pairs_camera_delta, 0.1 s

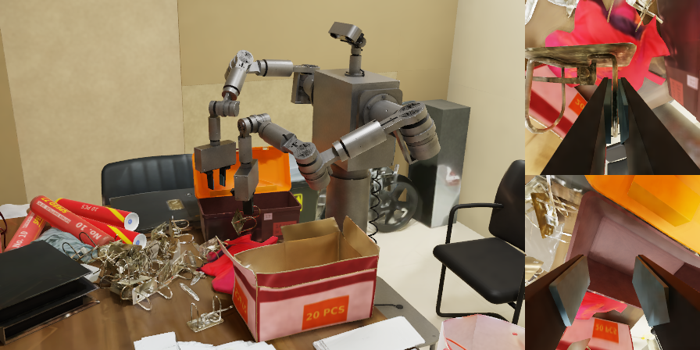R -167 32 2035, 1 94 34, 77 -22 60, 42. L -46 113 1809, 4 93 37, 20 -37 91, 5. Camera 934, 0 -94 -34

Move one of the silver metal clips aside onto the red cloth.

R: position x=+0 y=-1 z=+3 rotation rx=+0.0 ry=+0.3 rz=-0.3 grip=-2 | L: position x=+70 y=+62 z=+36 rotation rx=+2.0 ry=-3.6 rz=-16.5 grip=-5
